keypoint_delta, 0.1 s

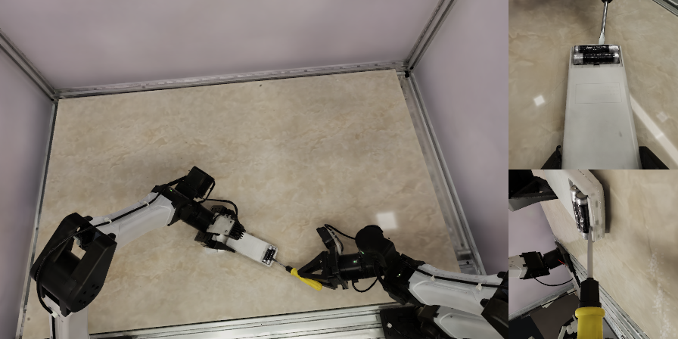R 105 834 87, -92 39 -9, 40 88 -26, 15. L -64 879 179, 72 60 -34, -42 -1 -91, 53. Camera 896, -2 92 39, 100 2 0

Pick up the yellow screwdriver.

R509500492505508499492482507 L497499502506501515492502491
